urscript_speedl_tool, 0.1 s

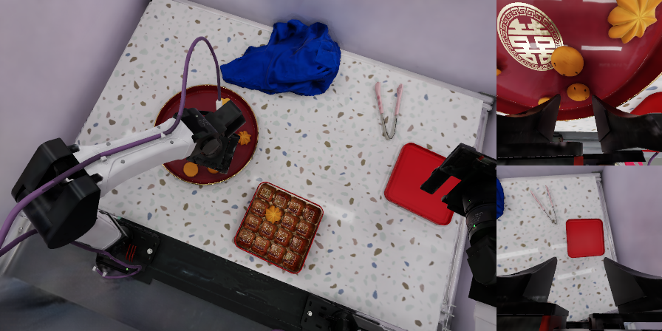R 398 495 75, 48 61 62, 85 -15 -51, 89. L -103 733 164, 1 99 11, 95 2 -32, 59. Camera 757, 0 98 21, 100 0 0

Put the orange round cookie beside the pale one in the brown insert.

speedl(in_tool([0.000, 0.000, 0.000, 0.00, 0.00, 0.00]), a=5) # right
rq_move(0) # right
speedl(in_tool([0.000, 0.000, 0.000, 0.00, 0.00, 0.00]), a=5) # left
rq_move(83) # left
